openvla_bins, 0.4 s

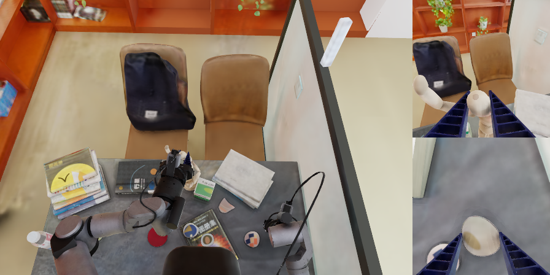R 300 392 1180, 11 20 97, 93 33 -17, 56. L -85 59 1046, 22 -68 70, 97 21 -10, 30. Camera 1278, 1 -47 -88

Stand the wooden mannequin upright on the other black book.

128 128 128 128 128 128 109 126 130 124 126 128 126 0
